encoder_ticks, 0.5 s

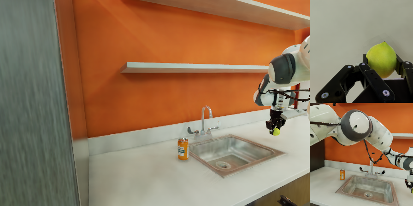R joints -41 57 -14 -69 16 139 -50, 522 -634 176, 15 -20 -97, 18 97 -17, 47. Camera -45 454 522, 91 -39 -13, -40 -92 -4
1582,2697,1889,1264,2230,3630,1474,47

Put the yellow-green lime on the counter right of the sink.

1570,2787,1891,1377,2235,3615,1494,8
